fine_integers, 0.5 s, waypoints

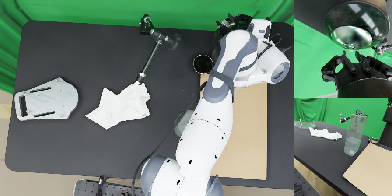R 829 -163 317, 68 39 -62, -63 74 -23, 38. Camera 331 45 1426, 16 3 -99, 13 -99 -1
82937,-16315,31692,-8820,20651,1206,3785

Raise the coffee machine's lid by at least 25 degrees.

82526,-16434,31222,-8694,20732,1067,3772
